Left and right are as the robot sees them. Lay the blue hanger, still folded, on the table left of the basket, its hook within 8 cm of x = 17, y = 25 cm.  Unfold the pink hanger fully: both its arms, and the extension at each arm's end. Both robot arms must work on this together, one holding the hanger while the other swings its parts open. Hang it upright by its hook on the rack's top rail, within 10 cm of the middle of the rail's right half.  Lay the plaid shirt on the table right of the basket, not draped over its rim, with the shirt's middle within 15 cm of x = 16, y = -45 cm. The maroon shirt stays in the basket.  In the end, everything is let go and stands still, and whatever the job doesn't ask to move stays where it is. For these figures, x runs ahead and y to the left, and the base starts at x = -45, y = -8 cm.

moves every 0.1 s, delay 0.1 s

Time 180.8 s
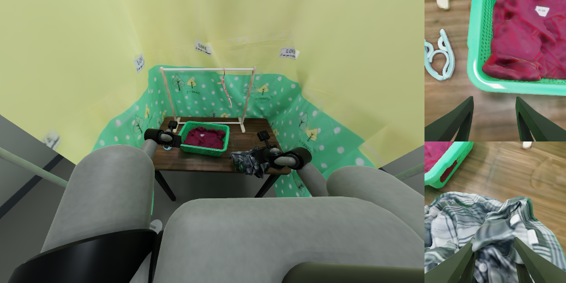C546 R560626351485571568595492530039e600599247 L445635376507579561599500489044e437592266

hold
hold
hold
hold
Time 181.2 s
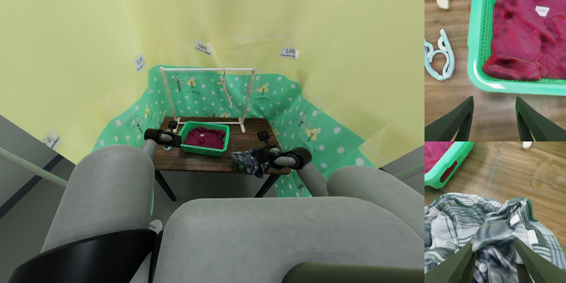C546 R560626351485571568595492530039e600599247 L445635376507579561599500489044e437592266

hold
hold
hold
R499498499
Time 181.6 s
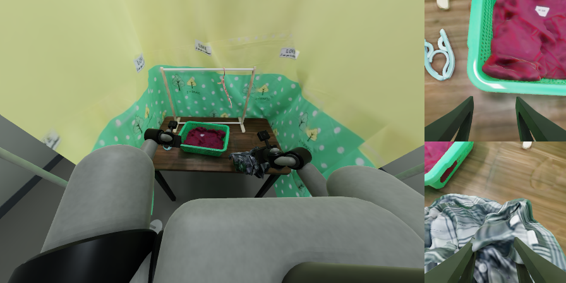C546 R560626351485571568595492530039e600599247 L445635376507579561599500489044e437592266

R500498500
R500498500
hold
hold
